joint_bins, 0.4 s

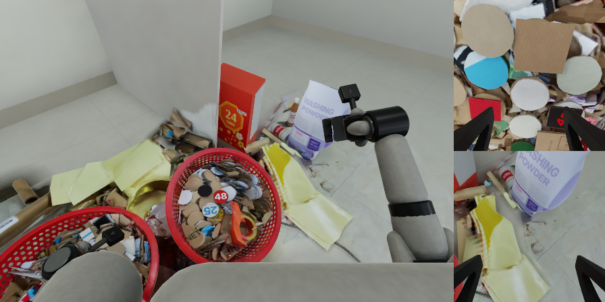R joints 0 20 4 -126 7 73 -1, 591 -284 477, 75 -13 -65, 2 -98 22, 89. L joints 47 43 29 -128 -37 45 -72, 257 424 230, 4 1 -100, -62 -79 -4, 65. Torso joints 178. Base. Camera 65 60 914, 70 0 -72, 0 -100 0

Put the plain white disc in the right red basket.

128 128 128 128 128 128 128 251 127 125 128 146 131 116 130 187 128 128 128 128
